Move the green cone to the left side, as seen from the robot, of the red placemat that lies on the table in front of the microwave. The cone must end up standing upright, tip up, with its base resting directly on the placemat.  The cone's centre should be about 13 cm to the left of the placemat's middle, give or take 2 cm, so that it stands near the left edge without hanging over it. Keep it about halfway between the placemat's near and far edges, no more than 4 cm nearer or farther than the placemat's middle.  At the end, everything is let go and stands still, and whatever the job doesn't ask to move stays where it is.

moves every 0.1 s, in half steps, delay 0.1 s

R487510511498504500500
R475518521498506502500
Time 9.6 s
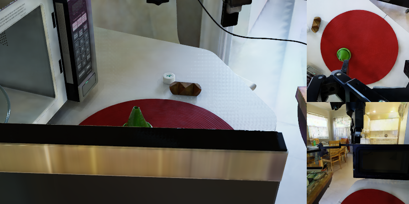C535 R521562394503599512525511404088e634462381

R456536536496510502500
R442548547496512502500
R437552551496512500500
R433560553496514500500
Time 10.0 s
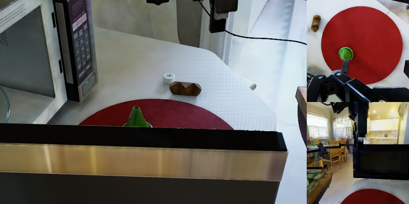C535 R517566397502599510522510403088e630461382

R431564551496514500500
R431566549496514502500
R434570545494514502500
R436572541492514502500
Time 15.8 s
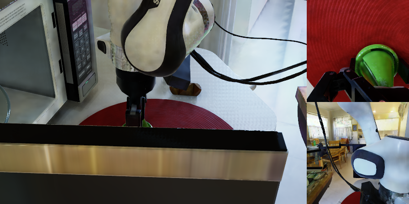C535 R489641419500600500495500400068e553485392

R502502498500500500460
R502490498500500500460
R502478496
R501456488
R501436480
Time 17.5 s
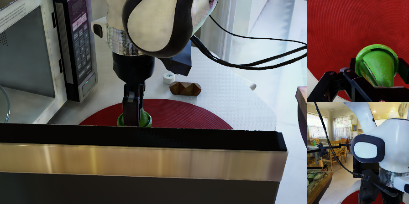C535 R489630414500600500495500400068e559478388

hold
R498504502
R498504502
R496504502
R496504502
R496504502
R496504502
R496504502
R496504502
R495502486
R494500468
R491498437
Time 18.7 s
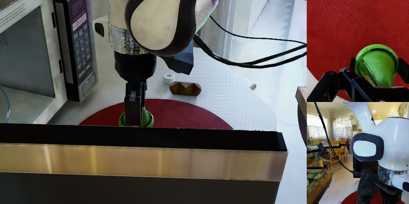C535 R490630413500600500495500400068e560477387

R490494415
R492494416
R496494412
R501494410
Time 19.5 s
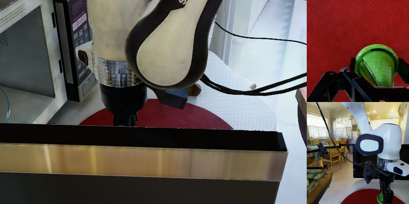C535 R486630389501600500495500400068e560477378

R500522424
R498540430
R496556452
R496566470
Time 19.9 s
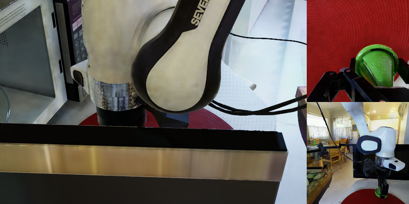C535 R487633377502600500495500400068e559478373

R491558486
R486546495
R484528495
R484516495
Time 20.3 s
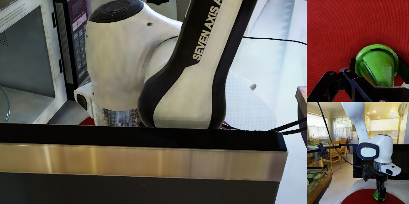C535 R488640375502600501496501400068e554483372

R486506493
R488504493
R488504493
R488504493
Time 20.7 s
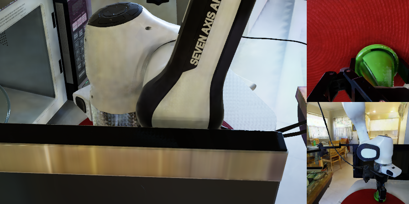C535 R487641375502600501496501400068e553484372

R490504495498502502520
R494504498498502502520
R496502500498502502520
R500502500498502500512
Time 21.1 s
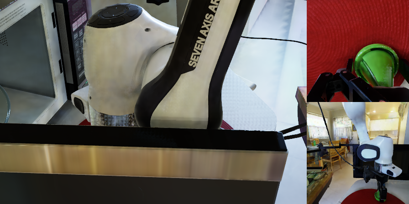C535 R486641374500600500495500400081e553484372

R502488500
R502474500
R502440500
R504408500
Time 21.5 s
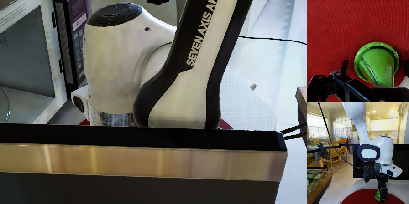C535 R485641374500600500494500400088e553483372

R510380501
R516366503
R524376501
R532394502504496496500
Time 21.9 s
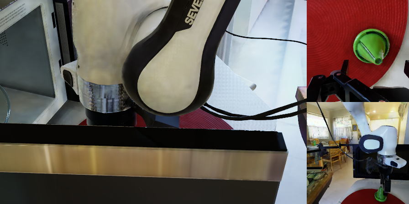C535 R482628374499600498493498400088e560477373

R536430502504496496500
R536460504504498496500
R534480506506498496500
R532488506506498494500
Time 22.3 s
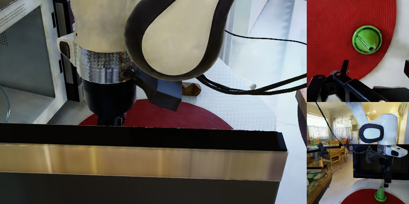C535 R482618373498600497494497400088e567472374

R528490505506498496500
R524488505504498496500
R520486503
R514488503
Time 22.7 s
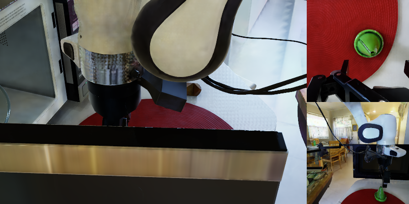C535 R484618374499600499494499400088e568471374

R508490502
R504496500
hold
hold
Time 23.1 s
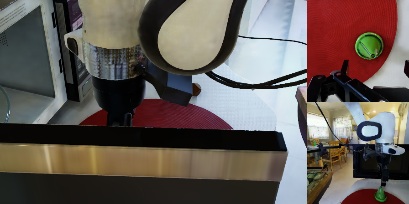C535 R486616374500600500495500400088e570470374

R498504500
R496504500
R496504500
R496504500
R496504500
R496504500
R496504500
R496504500
R496502500
R496502500
R496502500
R496500500
R494500500
R494500500
hold
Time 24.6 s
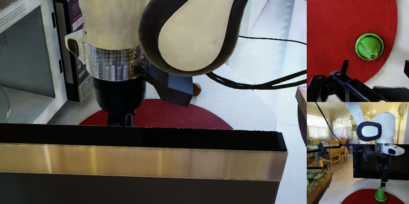C535 R486617374500600500495500400088e570470374

hold
hold
hold
hold
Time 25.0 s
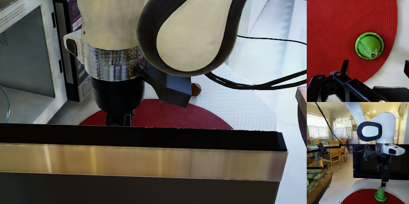C535 R486617374500600500495500400088e570470374

done
